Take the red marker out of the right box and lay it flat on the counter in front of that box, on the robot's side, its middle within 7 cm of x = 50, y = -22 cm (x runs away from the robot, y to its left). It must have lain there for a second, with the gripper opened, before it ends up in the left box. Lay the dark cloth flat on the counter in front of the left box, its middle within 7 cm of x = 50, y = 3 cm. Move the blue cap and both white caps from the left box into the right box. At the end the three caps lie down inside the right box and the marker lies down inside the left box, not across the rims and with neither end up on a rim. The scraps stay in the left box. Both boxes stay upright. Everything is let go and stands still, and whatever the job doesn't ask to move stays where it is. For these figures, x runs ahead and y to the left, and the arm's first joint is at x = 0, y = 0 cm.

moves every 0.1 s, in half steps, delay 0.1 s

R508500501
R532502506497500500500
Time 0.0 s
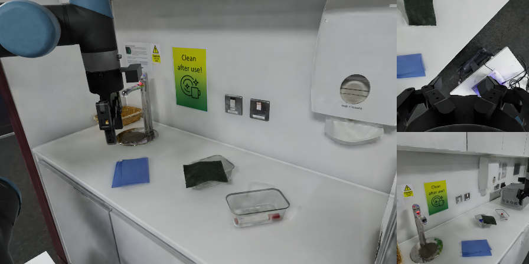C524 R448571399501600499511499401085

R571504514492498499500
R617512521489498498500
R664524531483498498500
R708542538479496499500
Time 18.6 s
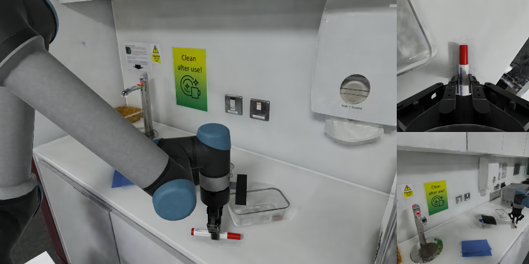C524 R507641390500600501482501402017

R498504501
hold
hold
hold
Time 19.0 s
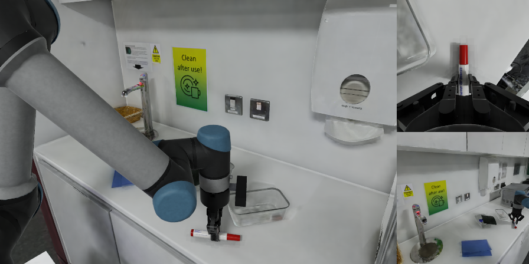C524 R507642390500600501482500402017

R500496500500500500540
R500496500500500500540
R500462500500500500540
R502428499500500500540
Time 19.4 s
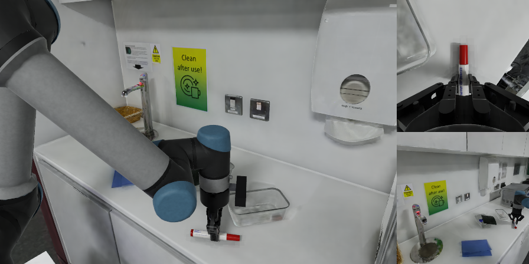C524 R507642390500600500482500402018

R502400516516504498540
R503382530530508497540
R503404530530508497537
R503430523523506497528
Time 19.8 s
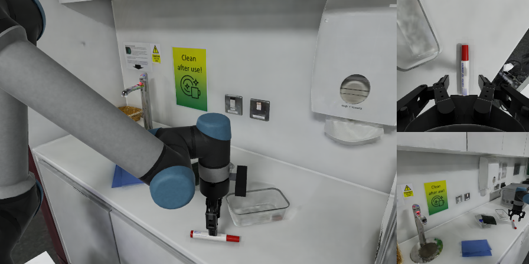C524 R506633391500600505481505402057

R503456513515504496527
R502476506508502497521
R502486503503500498507
R503492500
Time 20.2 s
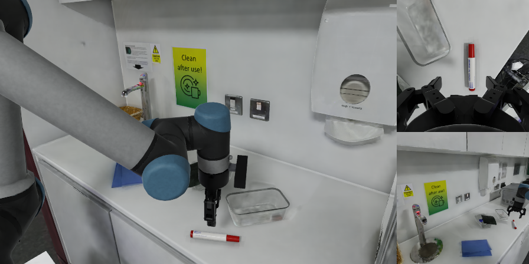C524 R507626394501599513479513403085

R502496499
hold
hold
hold
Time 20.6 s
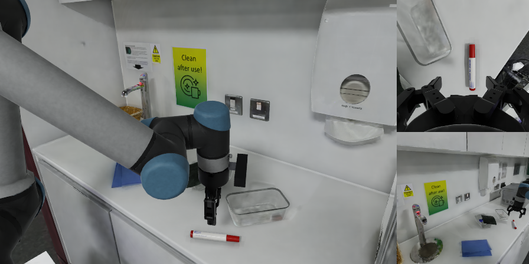C524 R507625394501599514479514403085

R502504503503502500500
R508510514509506498500
R519520531516510495500
R526534551527516492500
R535544569538520491500
R541550587550524490500
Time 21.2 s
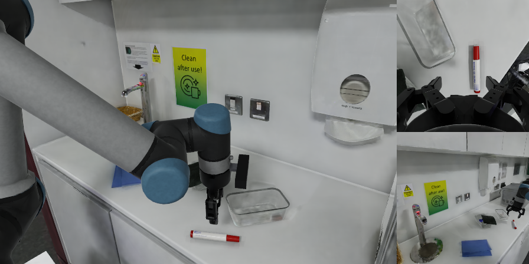C524 R509627397504598520477520405085

R541548600559528488500
R537542608569528488500
R529532611574528489500
R518520609577524489500
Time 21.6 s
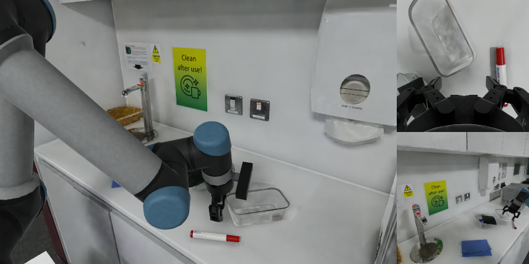C524 R514632408513591541469542415085

R503506606580520492500
R488494597578516493500
R473482586575510496500
R460474576570506497500
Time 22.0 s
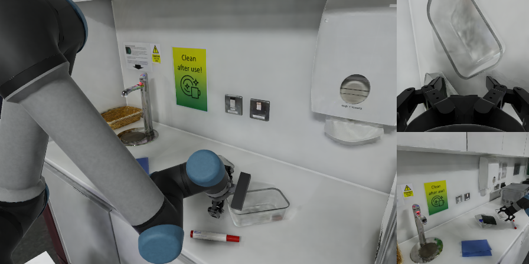C524 R516633421521572566464568436085

R452470562563502500500
R448470550556498500500
R451474538544498502500
R459480526531498501500
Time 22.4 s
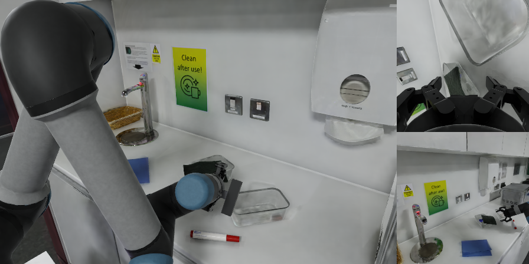C524 R512629430523552582465583458085

R472488516521498501500
R482496509511498502500
R488502504506498501500
R492504503
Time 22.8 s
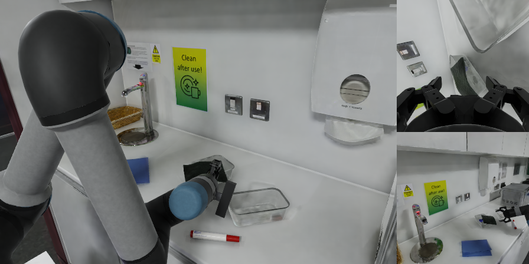C524 R508626432523543587465587466085

R496506501
R496506501
R497506500
R497504500
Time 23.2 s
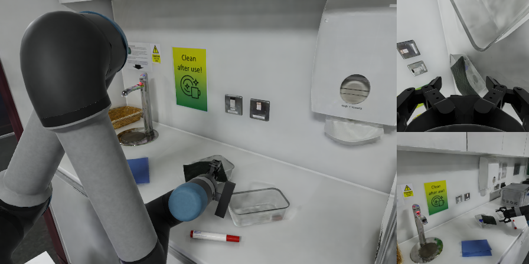C524 R507627432522542588465588467085

hold
hold
hold
hold
R503506508500502500460
